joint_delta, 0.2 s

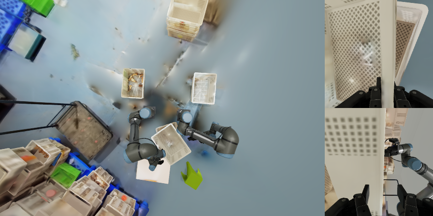R joints -194 -143 -118 -98 54 89, -326 -340 363, -40 92 0, 0 0 100, 56. L joints 115 -132 -103 -43 113 -18, -530 16 327, 26 -30 -92, -59 70 -40, 18. Camera 85 6 1641, -1 4 -100, 9 -100 -4

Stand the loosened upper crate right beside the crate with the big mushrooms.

R500500500500500500499 L500508499495500500482
